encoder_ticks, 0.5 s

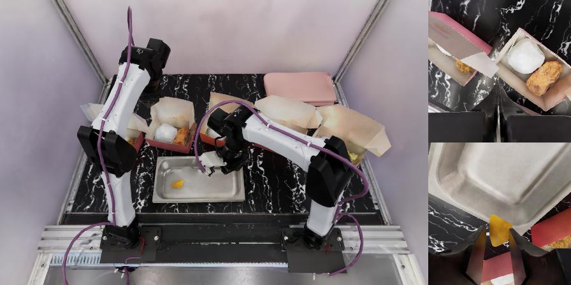R joints 48 107 92 -75 -14 -76, 223 -47 115, -18 16 -97, 82 57 -6, 32. L joints -16 119 130 -85 -27 -30, 415 255 220, 37 37 -85, 36 -90 -24, 0. Camera -118 11 853, 51 2 -86, 1 -100 -1
2592,3270,3096,1192,1893,1179,32,1865,3405,3527,1081,1743,1703,0

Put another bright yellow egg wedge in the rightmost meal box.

2317,3004,2851,1359,1899,1658,29,1865,3409,3542,1068,1717,1688,0
